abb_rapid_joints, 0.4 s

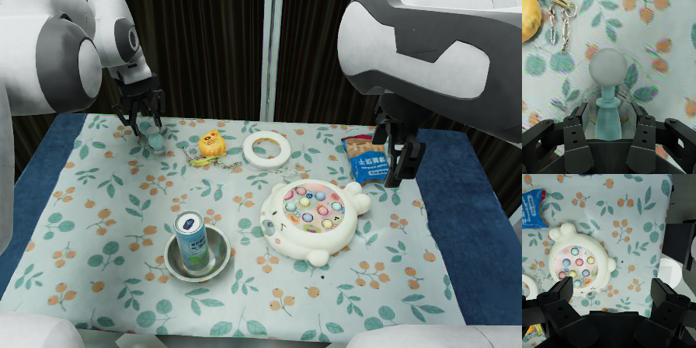R joints 1 -41 1 -154 1 114 45, 328 -238 311, 0 1 -100, -100 -2 0, 85. L joints 3 52 0 -76 -9 116 109, 685 257 43, -20 -14 -97, -55 84 0, 46. Camera -94 -39 752, 66 -1 -75, 1 -100 3
T_ROB_R: MoveAbsJ [1.0,-40.9,0.7,-154.4,1.0,113.6,44.7], vmax, fine, tool0;
T_ROB_R: g_MoveTo 85.0;
T_ROB_L: MoveAbsJ [2.7,51.8,0.4,-76.5,-8.5,115.7,109.2], vmax, fine, tool0;
T_ROB_L: g_MoveTo 46.4;

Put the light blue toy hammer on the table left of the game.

T_ROB_L: MoveAbsJ [2.7,52.2,0.2,-77.5,-8.6,117.6,109.3], vmax, fine, tool0;
T_ROB_L: g_MoveTo 47.0;
